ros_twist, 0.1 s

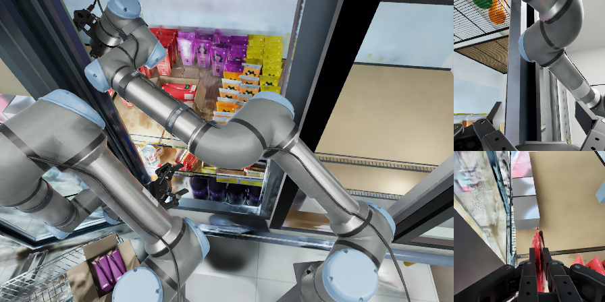R 703 448 321, 20 65 -73, 96 -29 0, 11. L 331 148 166, 13 -86 49, -99 -15 0, 87. Camera -102 40 928, 56 -3 -83, -8 -100 -2

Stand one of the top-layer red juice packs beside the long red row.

right_twist: {linear: {x: 0.248, y: -0.032, z: -0.520}, angular: {x: -0.03, y: -0.11, z: -0.05}}
right_gripper: {position: 0.000}
left_twist: {linear: {x: 0.000, y: 0.000, z: 0.000}, angular: {x: 0.00, y: 0.00, z: 0.00}}
left_gripper: {position: 0.088}
